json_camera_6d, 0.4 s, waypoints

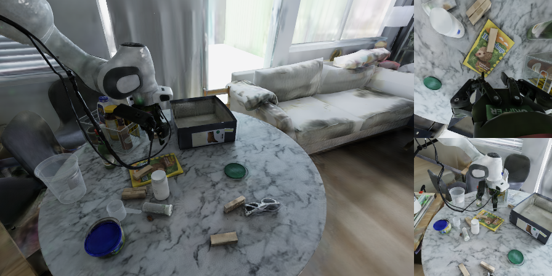R -193 8 778, 4 79 62, -85 -30 43, 52. Camera 561, 0 -83 -56
{"arm": {"position": [-0.193, 0.008, 0.778], "rotation": [-0.521, 0.541, -0.660, -0.853, -0.297, 0.429], "gripper": 0.052}}

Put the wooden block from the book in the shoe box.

{"arm": {"position": [-0.240, 0.061, 0.734], "rotation": [-0.630, 0.455, -0.630, -0.777, -0.353, 0.521], "gripper": 0.057}}
